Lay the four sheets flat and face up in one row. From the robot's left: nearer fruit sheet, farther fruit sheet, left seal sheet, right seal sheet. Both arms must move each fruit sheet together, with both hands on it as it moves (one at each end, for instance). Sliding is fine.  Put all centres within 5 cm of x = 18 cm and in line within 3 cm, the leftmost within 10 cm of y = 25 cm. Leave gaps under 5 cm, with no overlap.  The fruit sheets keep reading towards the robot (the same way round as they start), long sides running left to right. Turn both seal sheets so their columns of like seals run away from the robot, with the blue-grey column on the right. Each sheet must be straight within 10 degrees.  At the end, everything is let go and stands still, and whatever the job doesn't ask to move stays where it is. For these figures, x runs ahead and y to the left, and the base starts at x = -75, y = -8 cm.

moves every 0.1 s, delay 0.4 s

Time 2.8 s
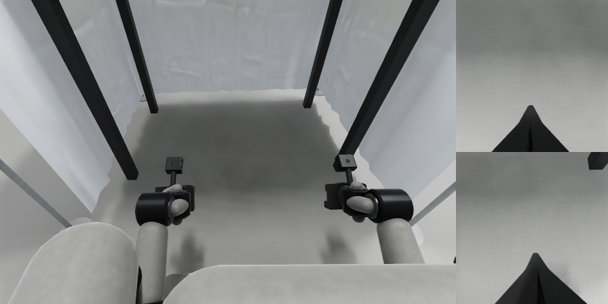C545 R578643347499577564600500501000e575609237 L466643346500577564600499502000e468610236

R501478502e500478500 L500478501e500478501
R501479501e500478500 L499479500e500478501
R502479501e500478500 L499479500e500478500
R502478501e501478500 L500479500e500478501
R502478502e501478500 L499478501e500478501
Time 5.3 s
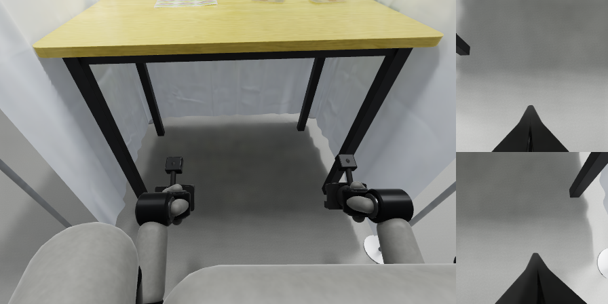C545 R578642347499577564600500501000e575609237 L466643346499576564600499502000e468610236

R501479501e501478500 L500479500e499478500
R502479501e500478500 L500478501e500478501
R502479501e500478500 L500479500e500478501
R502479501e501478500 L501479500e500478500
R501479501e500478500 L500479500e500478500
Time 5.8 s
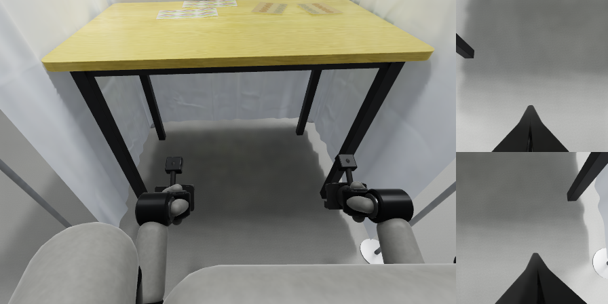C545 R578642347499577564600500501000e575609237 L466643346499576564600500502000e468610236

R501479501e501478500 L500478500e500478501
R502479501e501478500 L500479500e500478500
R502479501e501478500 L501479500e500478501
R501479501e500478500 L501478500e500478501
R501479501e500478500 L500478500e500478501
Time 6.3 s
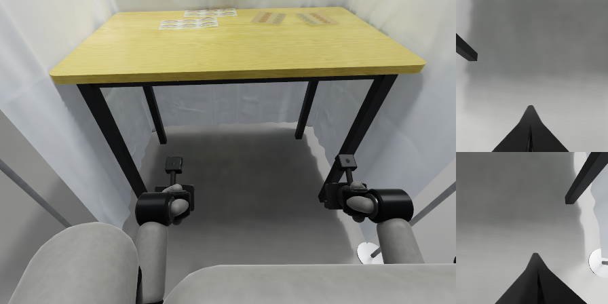C545 R578642347499577564600500501000e575609237 L466643346499576564600500502000e468610236

R501478501e501477500 L500478500e500478501
R502478501e501477500 L500479500e500478501
R502478501e501477500 L500479500e500478501
R501479501e500478500 L500478501e500478501
R501479501e500478500 L500478501e500478501
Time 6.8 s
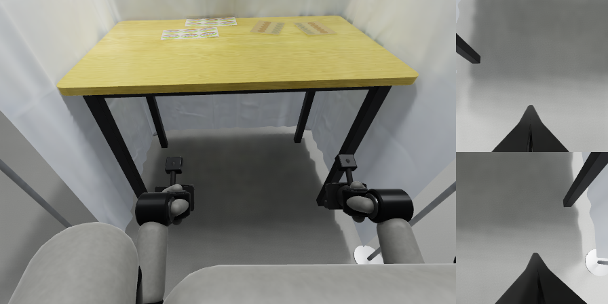C545 R578642347499577564600500501000e575609237 L466643346499576564600500502000e468610236

R502479501e501478500 L500479500e500478500
R502478501e501478500 L500479500e500478500
R501478501e501478500 L500479500e500478500
R501478502e501478500 L500479500e499478500
R501479501e500478500 L500479500e499478500
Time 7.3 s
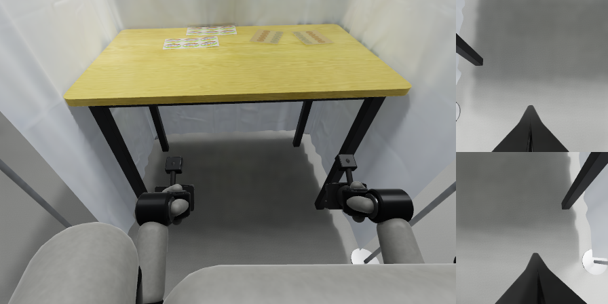C545 R578642347499577564600500501000e575609237 L466643346499576564600500502000e468610236

R502479501e500478500 L500478500e500478501
R502479501e501478500 L500479500e500478501
R501485501e501484500 L500485500e500484501
R501492501e500491500 L500491500e500491501
R501497501e500496500 L500497500e500496501
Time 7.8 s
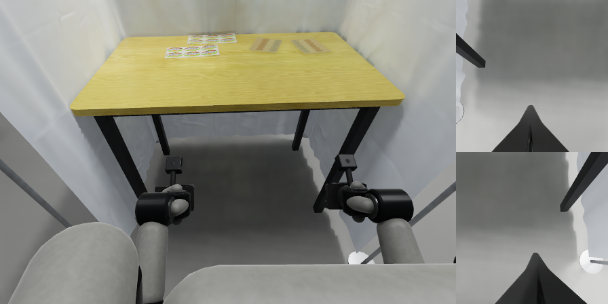C545 R578642347499577564600500501000e575609237 L466643346499576564600500502000e468610236

R502499501e500497500 Le500497501
Re500497500 Le500498500
Re500497500 Le500498500
hold
hold
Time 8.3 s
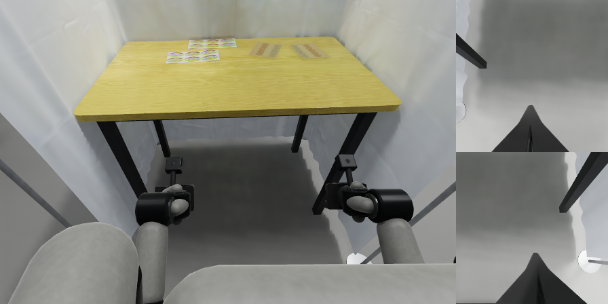C545 R578643347500577564600500501000e575609237 L465643346499576564600500502000e468610236

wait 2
R500492500e500492500 L500492500e500492501
R500485500e500485500 L500485500e499485501
R500479500e500480500 L500480500e499480501
R500477501e500478500 L500479500e500478501
R500477501e500478500 L501478500e500478501
R500477500e500478500 L501478500e500478501
R499477500e500478499 L501478500e500478501
R500477500e500478499 L501478500e500478500
R499477500e500478499 L501478500e500478500
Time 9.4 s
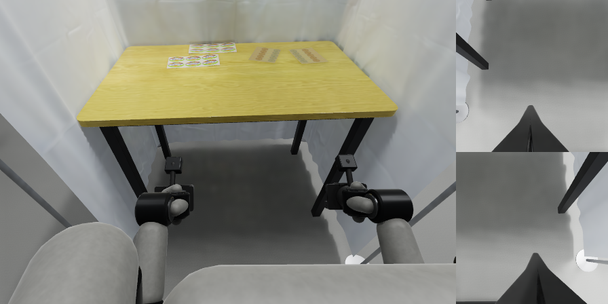C545 R578643347500577564600500501000e575609237 L465643346499576564600500502000e468610236

R499477500e500478499 L501478500e500478500
R499477500e500478499 L501478500e500478500
R499478500e500478499 L500478500e500478500
R500478500e500478499 L500478500e500478500
R500477500e500478499 L500478500e500478500
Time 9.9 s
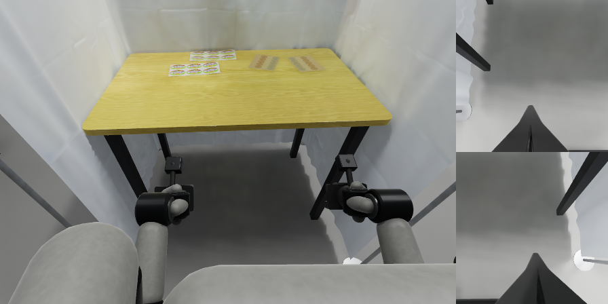C545 R578643347500577564600500501000e575609237 L465643346499576564600500502000e468610236

R499477500e500478499 L500478500e500478500
R499478500e500478500 L500478500e500478500
R500478500e500478499 L500478500e500478500
R500478500e500478499 L500478500e500478500
R500478500e500478499 L500478500e500478500
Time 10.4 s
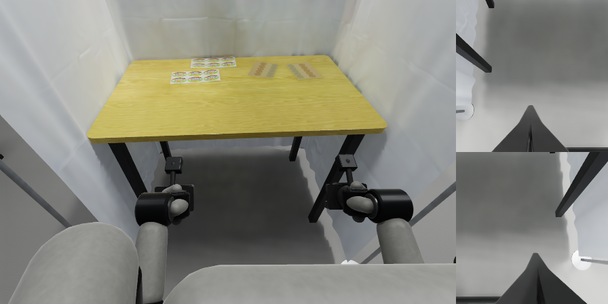C545 R578643347500577564600500501000e575609237 L465643346499576564600500502000e468610236

R499478500e500478499 L500478500e500478500
R500478500e500478499 L500478500e500478500
R500478500e500478500 L500478500e500478500
R499478500e500478499 L500478500e500478500
R499478500e500478500 L500478500e500478500
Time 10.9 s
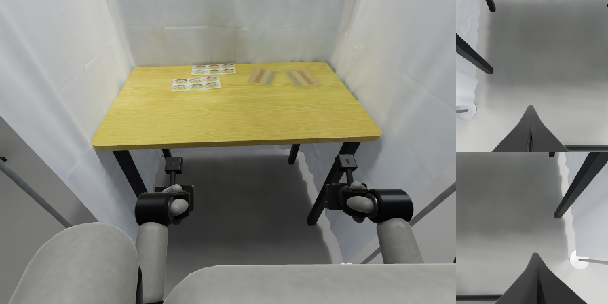C545 R578643347500577564600500501000e575609237 L465643346499576564600500502000e468610236

R500478500e500478500 L500478500e500478500
R500478500e500478499 L500478500e500478500
R500478500e500478500 L500478500e500478500
R500478500e500478500 L500478500e500478500
R499478500e500478500 L500478500e500478500
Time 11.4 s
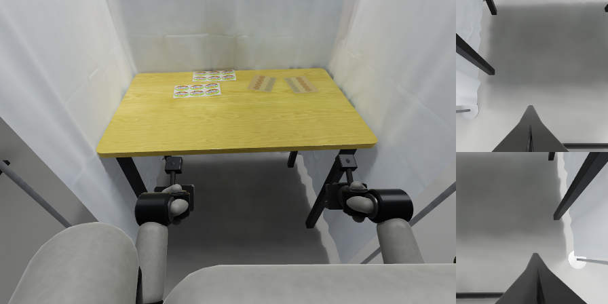C545 R578643347500577564600500501000e575609237 L465643346499576564600500502000e468610236

R499478500e500478500 L500478500e500478500
R500478500e500478499 L500478500e500478500
R500478500e500478499 L500478500e500478500
R500478500e500478500 L500478500e500478500
R500478500e500478500 L500478500e500478500
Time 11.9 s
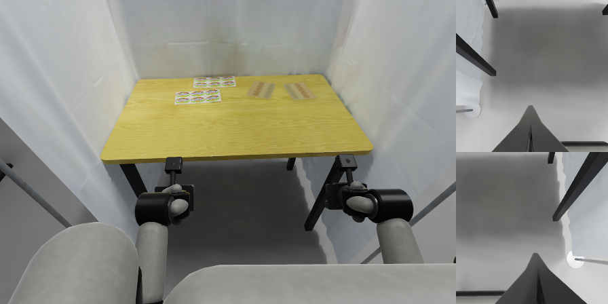C545 R578643347500577564600500501000e575609237 L465643346499576564600500502000e468610236

R500478500e500478500 L500478500e500478500
R500478500e500478500 L500478500e500478500
R499478500e500478500 L500478500e500478500
R500478500e500478500 L500478500e500478500
R500478500e500478500 L500478500e500478500
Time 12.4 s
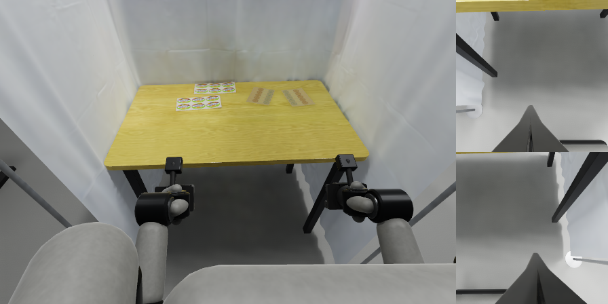C545 R578643347500577564600500501000e575609237 L465643346499576564600500502000e468610236

R500478500e500478500 L500478500e500478500
R500478500e500478500 L500478500e500478500
R500478500e500478500 L500478500e500478500
R500478500e500478500 L500478500e500478500
R500479500e500479500 L500479500e500479500
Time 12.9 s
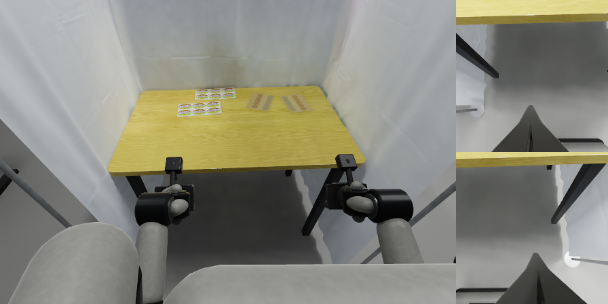C545 R578643348500577564600500501000e575609237 L465643346499576564600500502000e468610236

R500486500e500486500 L500486500e500486500
R500492500e501493500 L500493500e500493500
R500497500e500498500 L500497500e500498500
Re500499500 Le500499500
Re500499500 Le500499500
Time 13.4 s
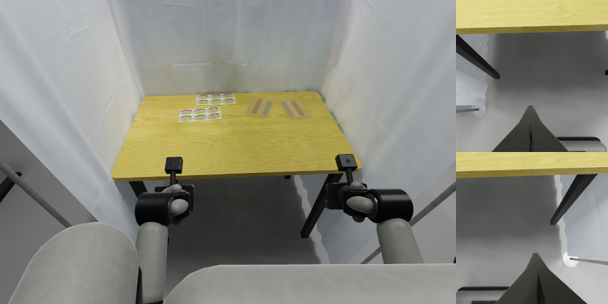C545 R578643348500577564600500501000e575609237 L465643346499576564600500502000e468610236

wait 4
B505501500
B510501500
B515502500
B518503500
B519504500
B519504500
B519504500
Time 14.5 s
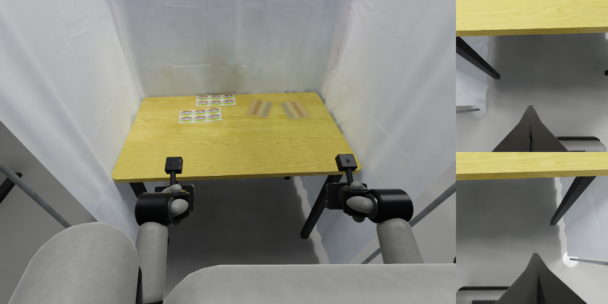C545 R578643348500577564600500501000e575609237 L465643346499576564600500502000e468610236

B519504500
B519504500
B520504500
B520504500
B520504500
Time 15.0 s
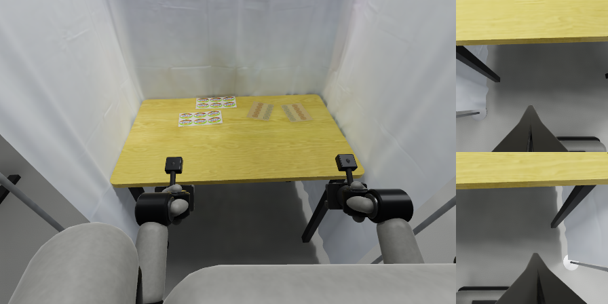C545 R578643348500577564600500501000e575609237 L465643346499576564600500502000e468610236

B519504500
B519504500
B519504500
B519504500
B519504500
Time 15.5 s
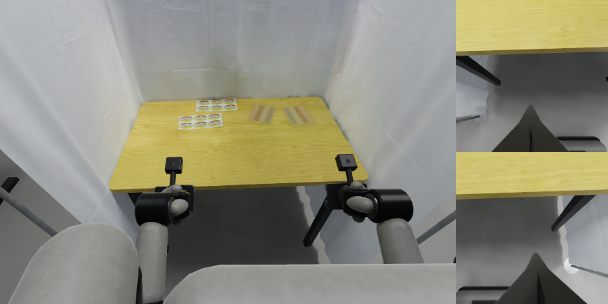C545 R578643348500577564600500501000e575609237 L465643346499576564600500502000e468610236

B519504500
B519505500
B519505500
B519504500
B519504500
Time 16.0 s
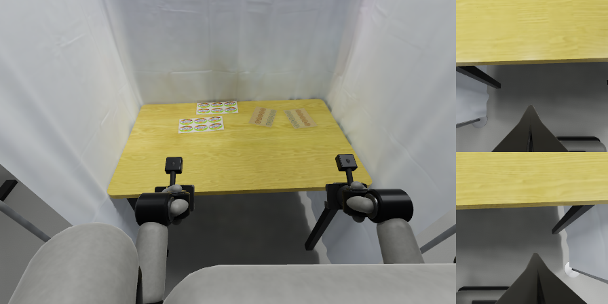C545 R578643348500577564600500501000e575609237 L465643346499576564600500502000e468610236

B519504500
B519504500
B520504500
B520504500
B519504500
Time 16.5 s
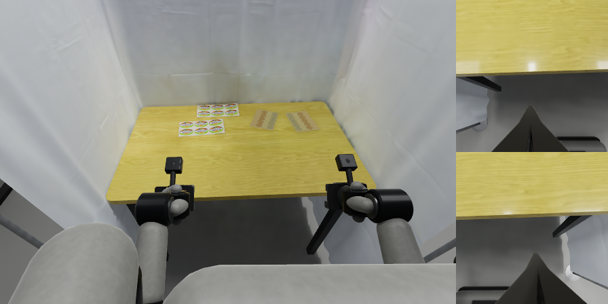C545 R578643348500577564600500501000e575609237 L465643346499576564600500502000e468610236

B519504500
B519504500
B519504500
B519504500
B519504500
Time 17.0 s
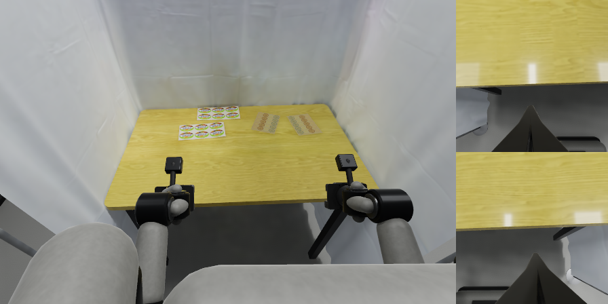C545 R578643348500577564600500501000e575609237 L465643346499576564600500502000e468610236

B519504500
B519504500
B519505500
B519505500
B519504500
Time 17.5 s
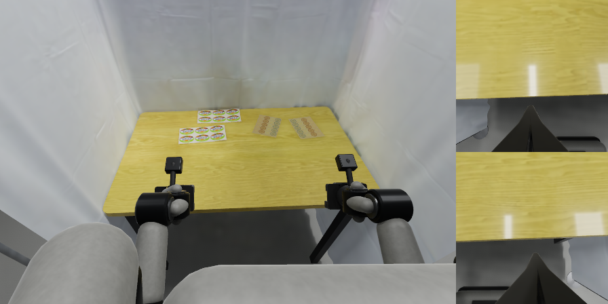C545 R578643348500577564600500501000e575609237 L465643346499576564600500502000e468610236

B519504500
B520504500
B520504500
B520504500
B519504500
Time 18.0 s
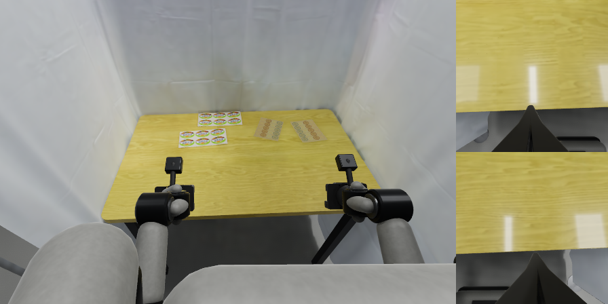C545 R578643348500577564600500501000e575609237 L465643346499576564600500502000e468610236

B519504500
B519504500
B519504500
B519504500
B519504500
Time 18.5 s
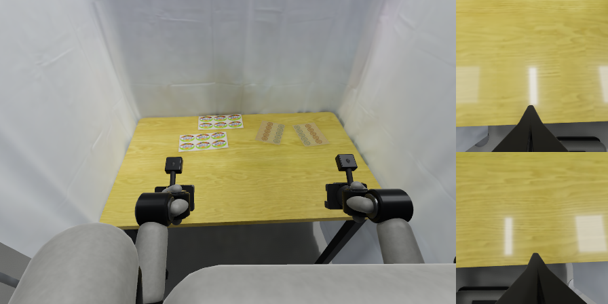C545 R578643348500577564600500501000e575609237 L465643346499576564600500502000e468610236

B519504500
B519504500
B519505500
B519505500
B519505500
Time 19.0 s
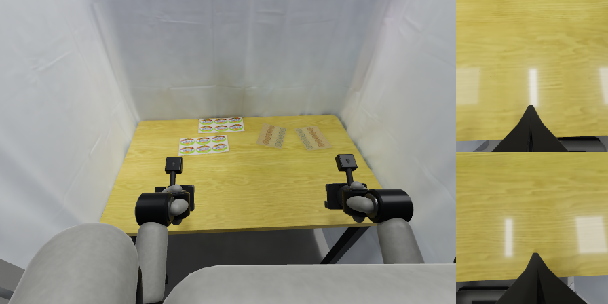C545 R578643348500577564600500501000e575609237 L465643346499576564600500502000e468610236

B519504500
B520504500
B520504500
B520504500
B519504500
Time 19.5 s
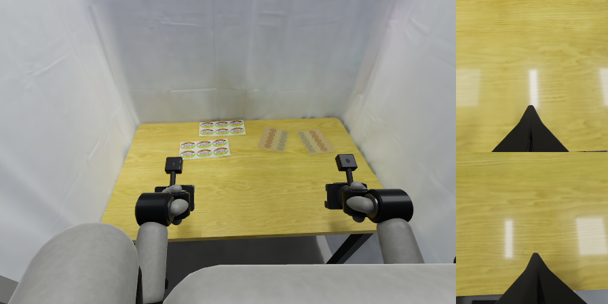C545 R578643348500577564600500501000e575609237 L465643346499576564600500502000e468610236

B519504500
B519504500
B519504500
B519504500
B519504500
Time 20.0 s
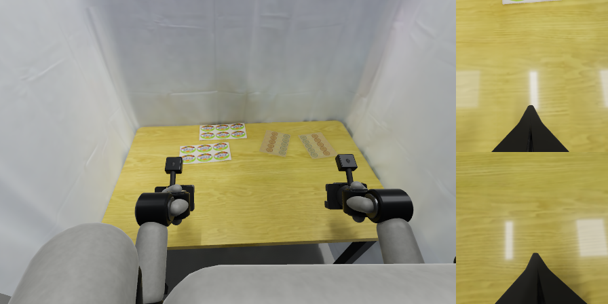C545 R578643348500577564600500501000e575609237 L465643346499576564600500502000e468610236

B519504500
B519504500
B519504500
B519504500
B519504500
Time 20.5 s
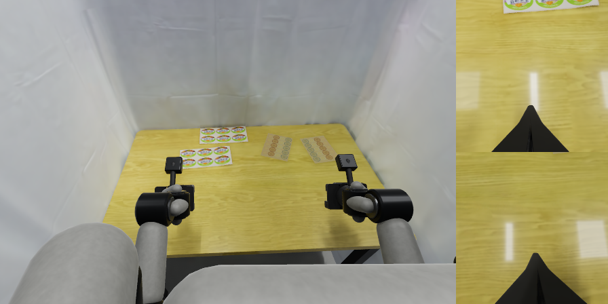C545 R578643348500577564600500501000e575609237 L465643346499576564600500502000e468610236

B519504500
B520504500
B520504500
B520504500
B519504500
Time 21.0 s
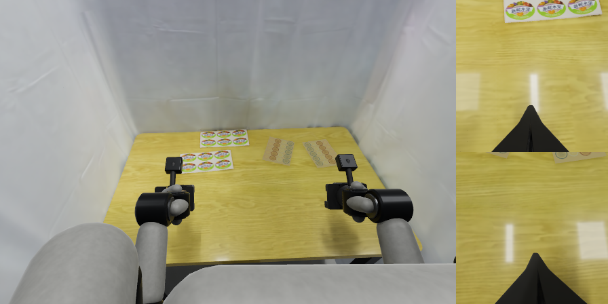C545 R578643348500577564600500501000e575609237 L465643346499576564600500502000e468610236

B519505500
B519505500
B519505500
B519504500
B519504500
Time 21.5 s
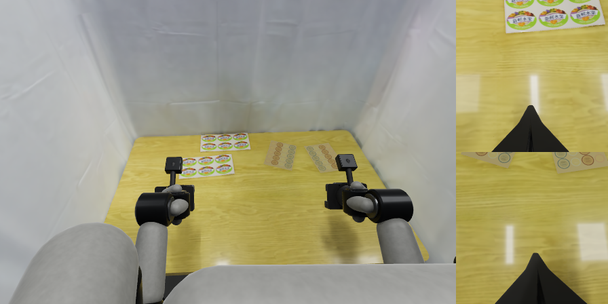C545 R578643348500577564600500501000e575609237 L465643346499576564600500502000e468610236

B519504500
B519504500
B519504500
B519504500
B519504500
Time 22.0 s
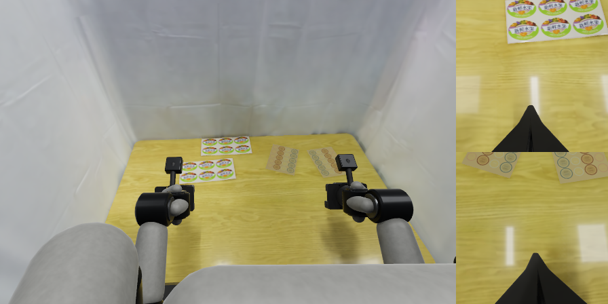C545 R578643348500577564600500501000e575609237 L465643346499576564600500502000e468610236

B519504500
B519504500
B520504500
B520504500
B520504500
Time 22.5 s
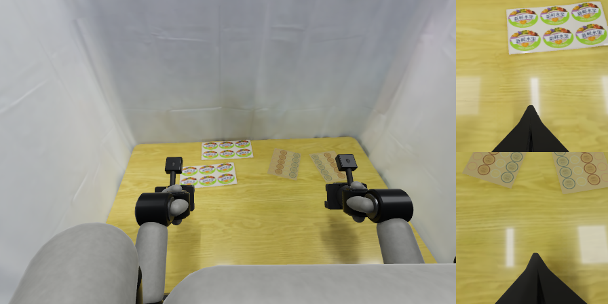C545 R578643348500577564600500501000e575609237 L465643346499576564600500502000e468610236

B519504500
B519504500
B519504500
B519504500
B519504500
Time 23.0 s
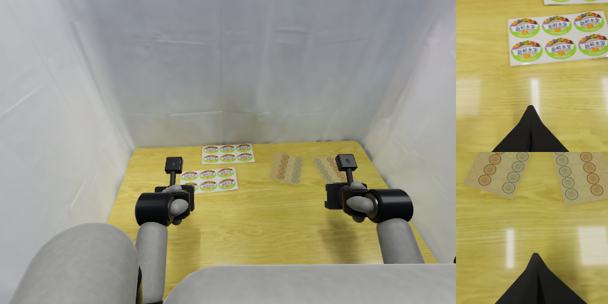C545 R578643348500577564600500501000e575609237 L465643346499576564600500502000e468610236

B519504500
B519504500
B519504500
B519505500
B519505500
